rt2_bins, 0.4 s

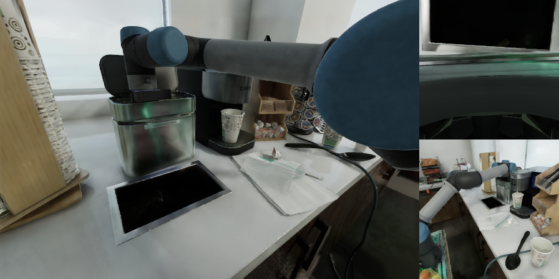R 757 352 87, -12 -1 -99, -8 100 0, 38. Camera 264 484 324, 73 -53 -42, -57 -82 5

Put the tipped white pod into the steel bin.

0 128 128 128 128 128 128 88
